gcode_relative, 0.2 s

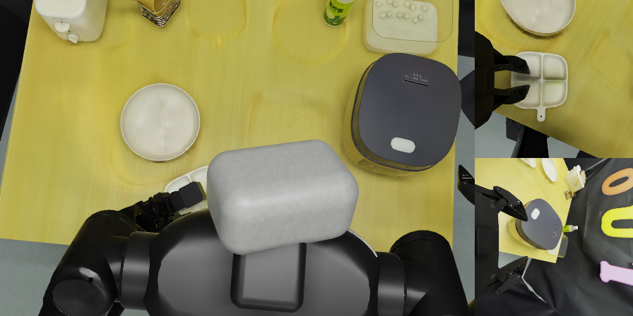R 261 -450 282, 74 30 -60, 38 -92 0, 92. L 116 177 22, 16 -27 -95, -86 -50 0, 29. Camera 60 37 1268, 16 1 -99, 8 -100 0

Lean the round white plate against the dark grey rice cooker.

T2 G91 G1 X-1.9 Y3.3 Z11.6 A0.0 B0.0 C0.0 S30.1
